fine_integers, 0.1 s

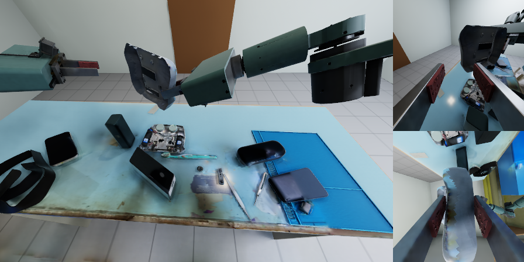R 739 64 232, 20 88 -42, -95 28 12, 33. L 805 271 253, 41 -88 -23, -90 -43 3, 37. Base. Camera 466 0 403, 65 2 -76, 1 -100 -2
73854,6431,23224,-12158,17552,9209,3268,80453,27109,25341,17393,-10691,13467,3675,0,0,0

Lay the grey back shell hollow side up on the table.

73848,6435,23224,-12130,17574,9218,0,80684,26639,25441,17404,-10530,13613,3520,-1,1,2
